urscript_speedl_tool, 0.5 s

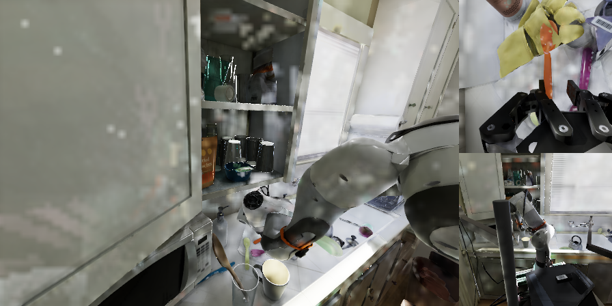R 188 571 628, 29 83 48, 35 38 -86, 38. Camera 827, 1 27 96, 100 -4 0

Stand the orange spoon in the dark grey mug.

speedl(in_tool([0.008, -0.009, 0.095, -0.03, -0.12, -0.04]), a=5)
rq_move(144)
